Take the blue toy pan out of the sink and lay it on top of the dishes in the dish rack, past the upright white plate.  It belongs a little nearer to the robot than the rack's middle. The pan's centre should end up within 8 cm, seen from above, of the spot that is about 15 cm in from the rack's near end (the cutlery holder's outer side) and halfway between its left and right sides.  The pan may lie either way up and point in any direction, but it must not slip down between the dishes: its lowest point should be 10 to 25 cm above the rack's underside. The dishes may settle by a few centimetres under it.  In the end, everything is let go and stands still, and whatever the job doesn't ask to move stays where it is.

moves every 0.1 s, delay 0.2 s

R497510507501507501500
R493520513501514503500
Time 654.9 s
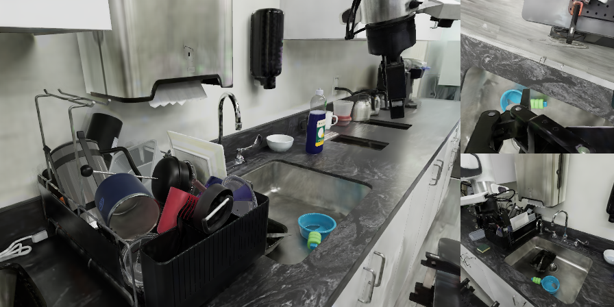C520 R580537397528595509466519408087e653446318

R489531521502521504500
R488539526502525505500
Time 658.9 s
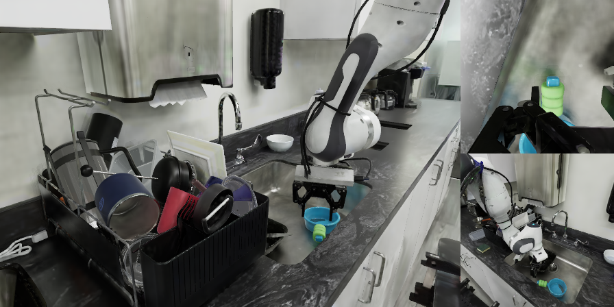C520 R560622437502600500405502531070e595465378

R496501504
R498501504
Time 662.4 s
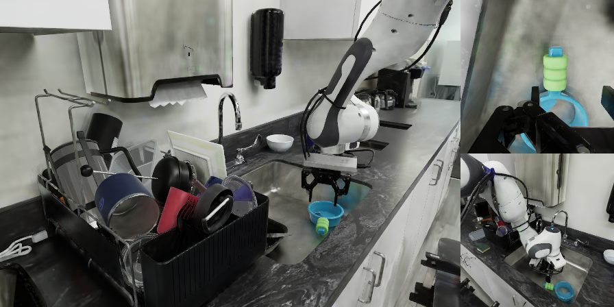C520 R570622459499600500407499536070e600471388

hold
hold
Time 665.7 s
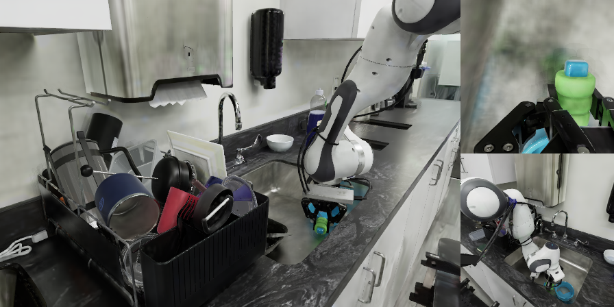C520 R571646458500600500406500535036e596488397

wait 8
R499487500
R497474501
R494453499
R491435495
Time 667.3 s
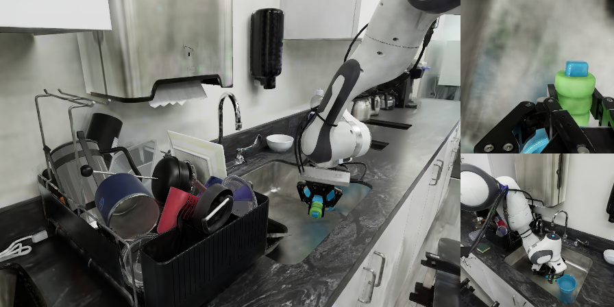C520 R566630462497600502406497533036e597478392

R478432449498495496490
R479436448499495496490
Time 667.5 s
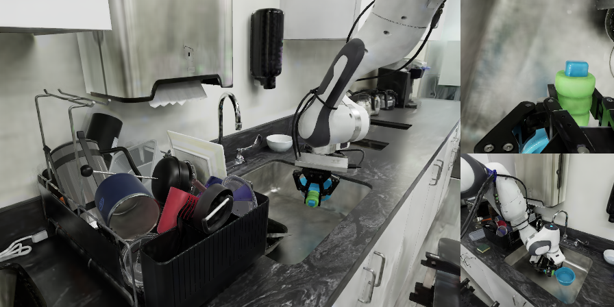C520 R561619458496600501405496531036e598470386

R480437449499495496490
R481438451499496496490
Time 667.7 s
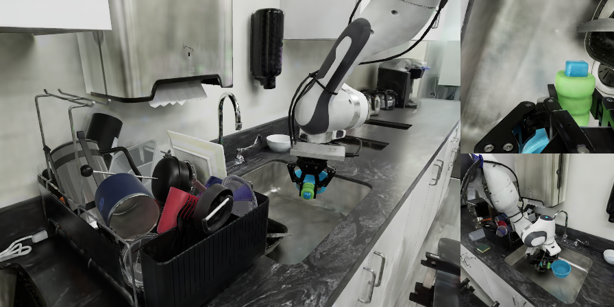C520 R555610452496600501404496528036e599464379

R481438452499496496490
R481438453500496496490
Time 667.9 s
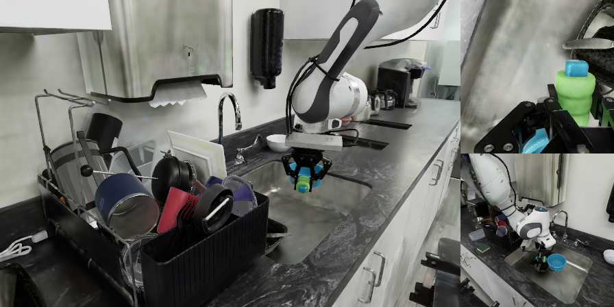C520 R548599444496600500403496523036e601458371

R480439454500495496490
R479439454500495496490
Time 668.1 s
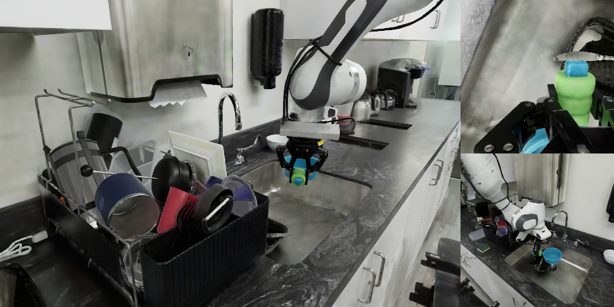C520 R543591438497600500402497520036e603454365

R479440454501495496490
R479441455501496496490
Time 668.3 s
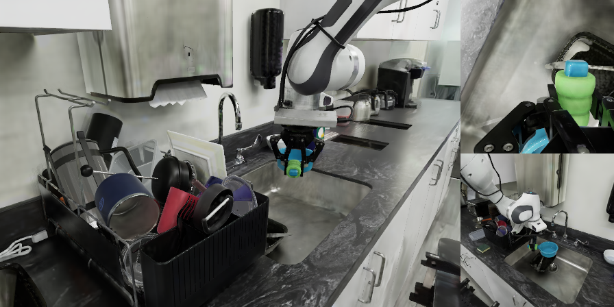C520 R538582432497600499401497516036e606450360

R478441456501496496490
R477442458501496496490
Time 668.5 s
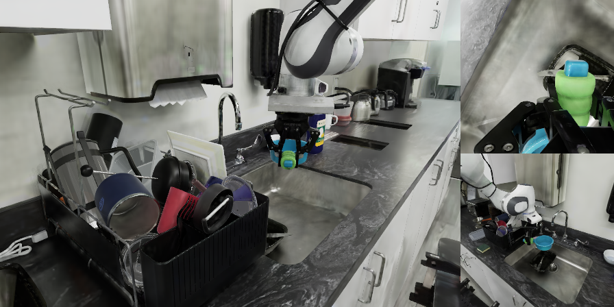C520 R533573426497600499401497513036e609448355

R474443460501496496490
R472446460502496496490
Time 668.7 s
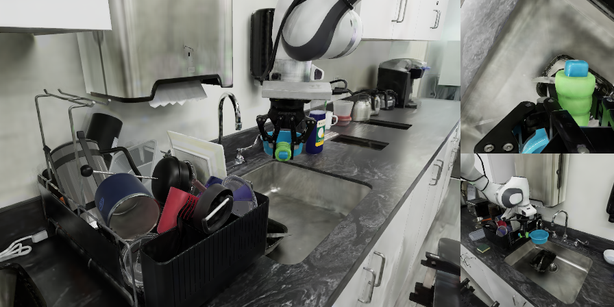C520 R529567420497600499401497510036e611446351

R468451459502496496490
R466455458502496496490
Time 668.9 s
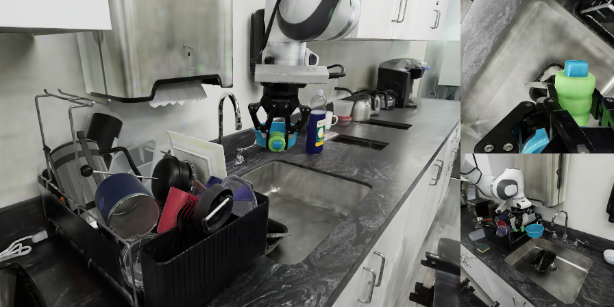C520 R524559414497600498400497507036e613445348

R468464463502497496490
R472471468502497496490
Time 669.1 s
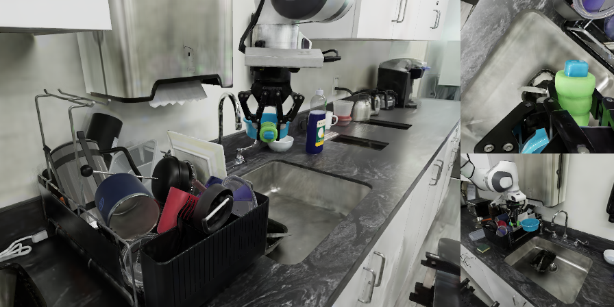C520 R518552407496600498400496503036e614444345

R475476472502498496490
R485484484502500496490
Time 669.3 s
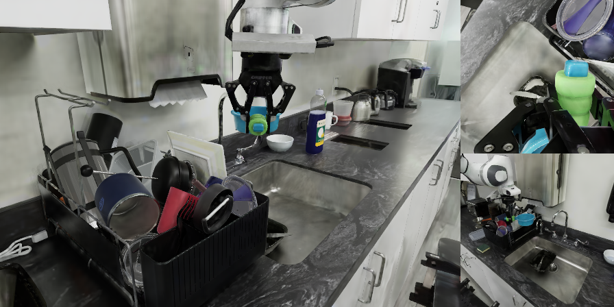C520 R512546400496600498400496499036e614444344

R482487484502500495490
R481490484502500495490
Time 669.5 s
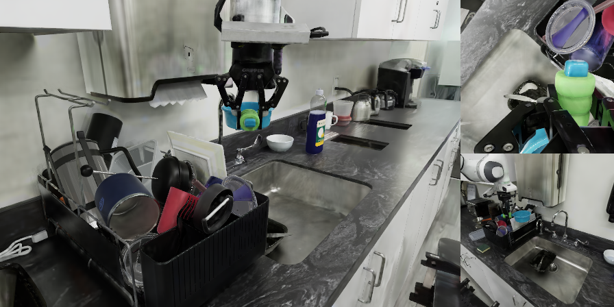C520 R507542394496600498400496496036e613444343

R478491483502500495490
R479493484502500496490
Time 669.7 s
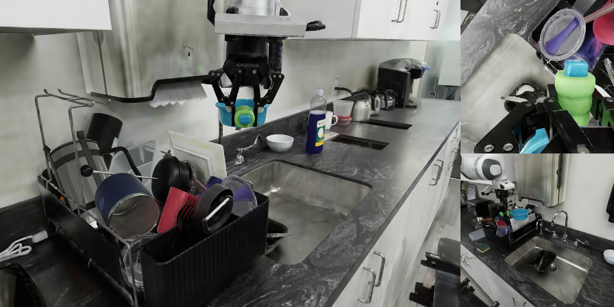C520 R505541391496600498400496495036e613444342

R486496491503501496490
R489497494503501496490
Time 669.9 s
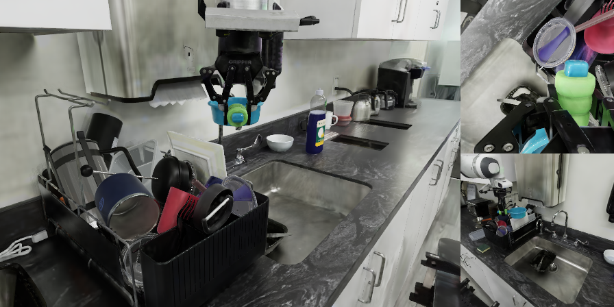C520 R502539388496600498400496494036e611445342

R492498496503502495490
R492497496502502495490
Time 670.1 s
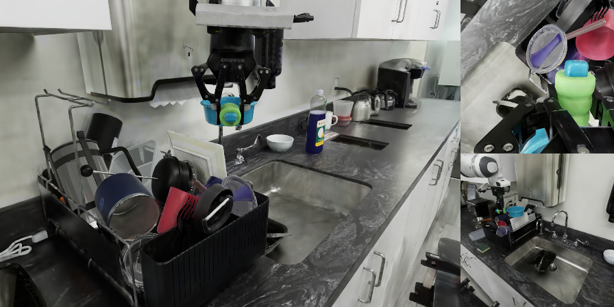C520 R499538385496600498400496492036e610445342

R493498497502502496490
R493498498503502496490
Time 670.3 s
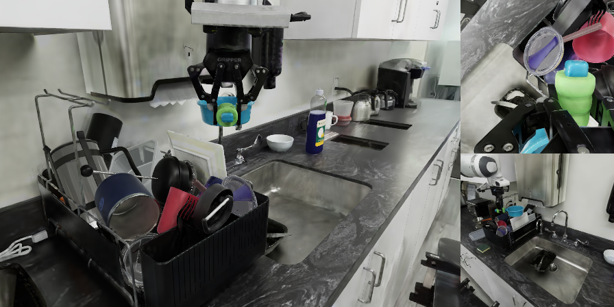C520 R498538384496600498400496492036e609445342

R494498498503502496490
R494498498503502496490
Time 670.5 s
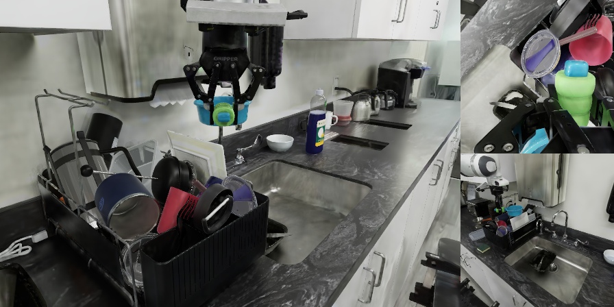C520 R496538383496600497400496491036e608445343

R494498498503502496490
R497499500503503496490
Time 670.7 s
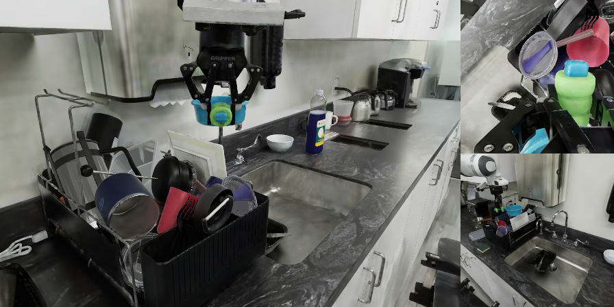C520 R495538382496600498401496491036e608446343

R499500502503503496490
R501500504502503496490
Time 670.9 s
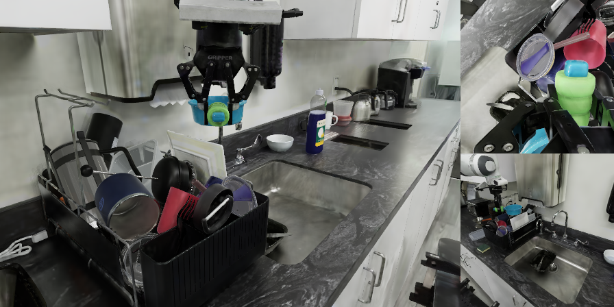C520 R494537380496600498401496490036e607446343

R502500505502503496490
R502500505502503496490
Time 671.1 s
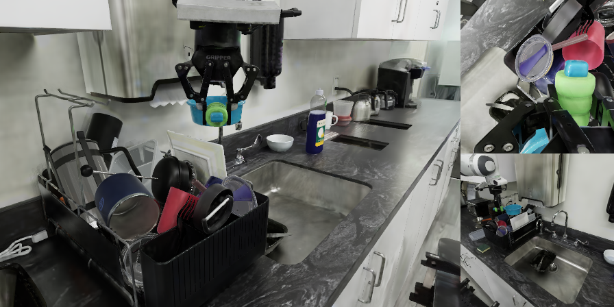C520 R493537380496600498401496490036e607446343

R502500505503503496490
R501500504502502496490
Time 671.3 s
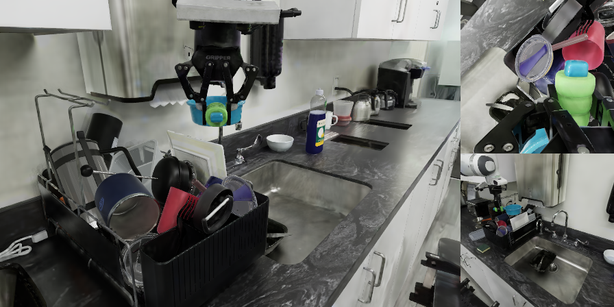C520 R494537380497600498401496490036e607446343

R500500502502502497490
hold
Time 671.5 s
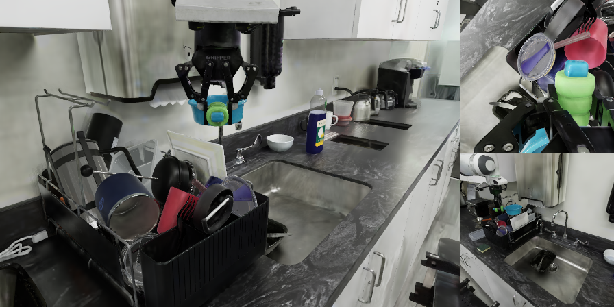C520 R494537381499600499400499492036e606446343

hold
hold
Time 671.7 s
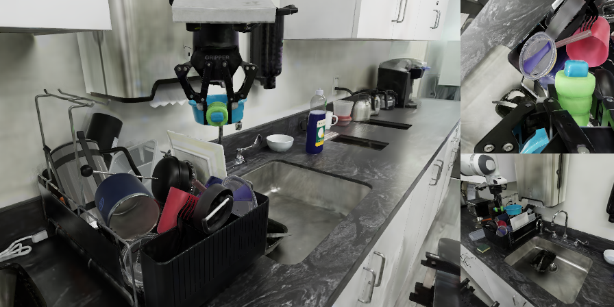C520 R494537381500600500400500493036e605446343

hold
hold
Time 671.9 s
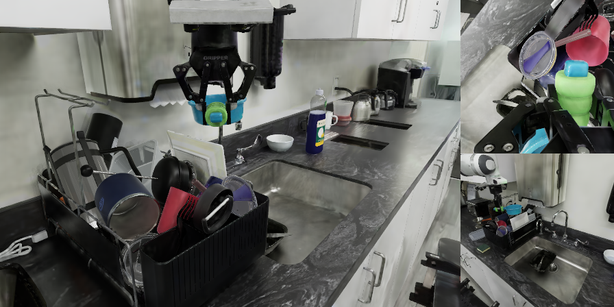C520 R494537381500600500400500493036e605447343

hold
hold
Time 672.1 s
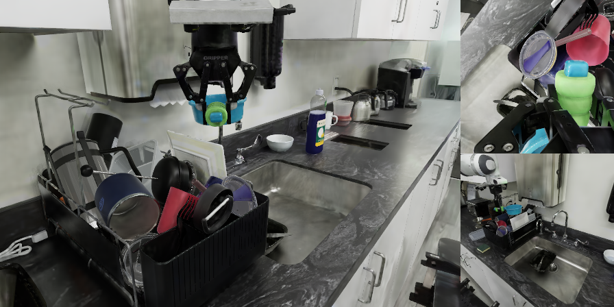C520 R494537381500600500400500493036e605447343

hold
R493498489496499502490
R484496478493500503490
R476495467489500505490
R470494460486500505490
R467495457484499505490
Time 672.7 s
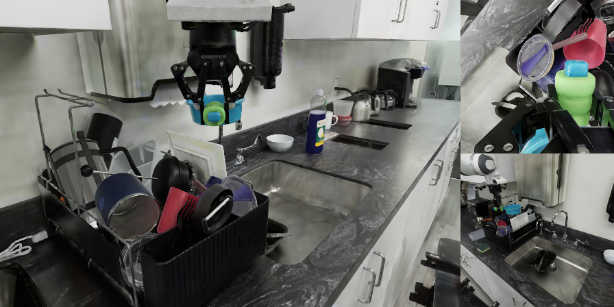C520 R492537379499600498400499493036e605447343

R474497469488499504490
R473498470488499504490
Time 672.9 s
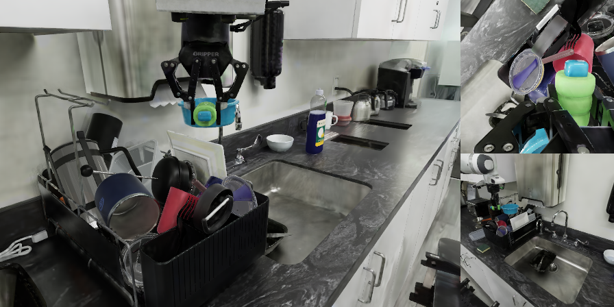C520 R488536373497600492400496494036e603447343

R472498467487499505490
R468496461485499506490
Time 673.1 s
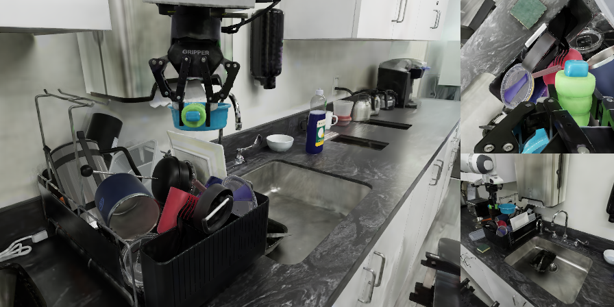C520 R485535368495599487400495494036e602448344

R474497470488499505490
R475506472488499505490
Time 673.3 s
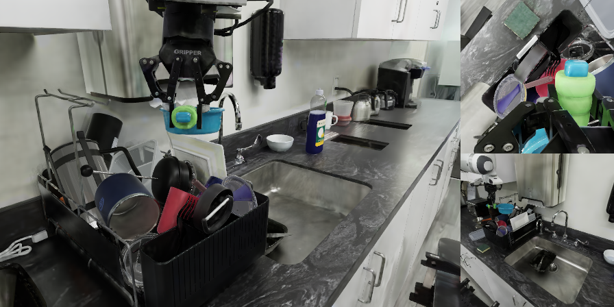C520 R481535363494598482400493495036e600449344

R476514473487499505490
R479514479489499505490
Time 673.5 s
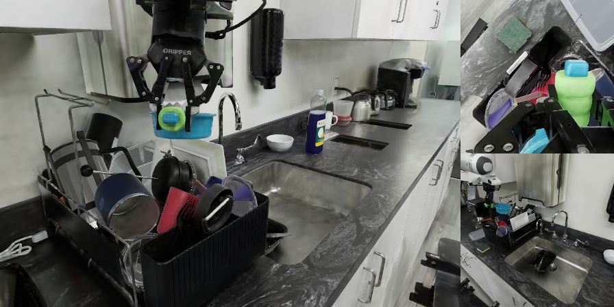C520 R478535359492597477401491495036e598449344

R482520487493499505490
R486522494495499504490
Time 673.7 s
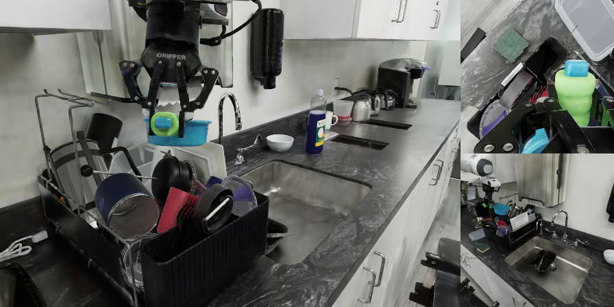C520 R476536355492596472401490495036e597450345

R489522497497500504490
R491518497497500504490
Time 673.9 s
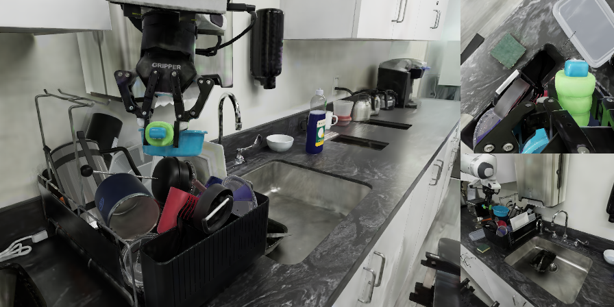C520 R475539353492595470401490495036e595451346

R493516497497500504490
R495514497497500504490
